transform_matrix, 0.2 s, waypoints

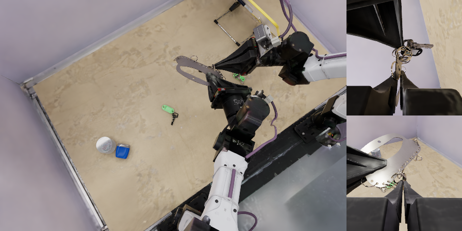R 338 -35 214, 46 88 11, 89 -46 -1, 2. L 316 11 225, 87 -39 -29, -16 34 -93, 5. Camera 159 252 809, 20 -14 -97, -55 -83 0
right matrix: -0.041 0.888 0.458 0.338 -0.106 -0.460 0.882 -0.035 0.994 -0.012 0.113 0.214; gripper: 0.002
left matrix: -0.459 -0.155 0.875 0.316 -0.855 0.342 -0.389 0.011 -0.239 -0.927 -0.290 0.225; gripper: 0.005

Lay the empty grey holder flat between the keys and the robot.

right matrix: -0.051 0.879 0.474 0.339 -0.111 -0.476 0.872 -0.037 0.993 -0.008 0.122 0.217; gripper: 0.000
left matrix: -0.313 -0.176 0.933 0.313 -0.923 0.288 -0.255 0.009 -0.223 -0.941 -0.253 0.226; gripper: 0.000
